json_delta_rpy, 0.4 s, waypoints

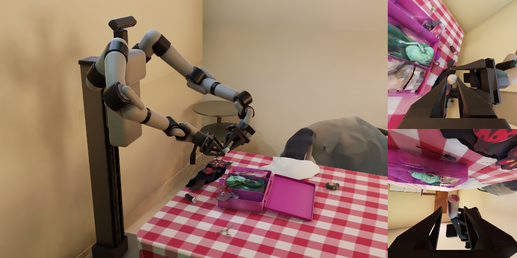R 457 -53 128, 85 21 -49, -27 96 -7, 45. L 474 -39 139, -33 -79 -51, -70 -16 70, 20. Camera 906 -1659 837, -32 88 -34, 94 34 0

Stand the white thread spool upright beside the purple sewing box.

{"right": {"position": {"x": -25.0, "y": -12.5, "z": 21.8}, "rotation": {"roll": 0.2, "pitch": 1.4, "yaw": -1.4}, "grip": 0.51}, "left": {"position": {"x": -0.1, "y": -0.2, "z": 0.3}, "rotation": {"roll": 0.0, "pitch": 0.0, "yaw": 0.1}, "grip": 0.15}}
